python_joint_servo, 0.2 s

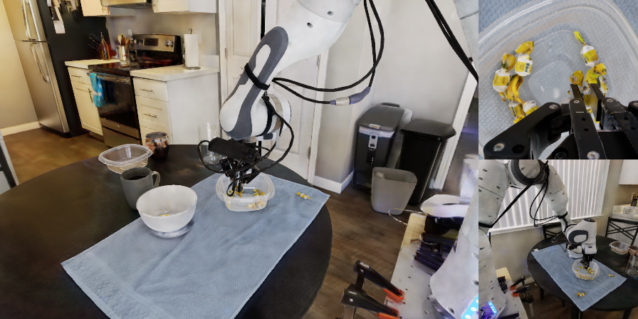R joints 5 29 -10 -123 18 157 60, 594 -67 49, 13 2 -99, 98 17 14, 13. Camera 130 571 502, 53 -74 -41, -82 -58 -1
arm.servo_j([0.080, 0.504, -0.179, -2.146, 0.321, 2.746, 1.053])
arm.gripper.move(0.013)

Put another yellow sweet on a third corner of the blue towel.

arm.servo_j([0.155, 0.354, -0.276, -2.138, 0.182, 2.488, 1.166])
arm.gripper.move(0.000)
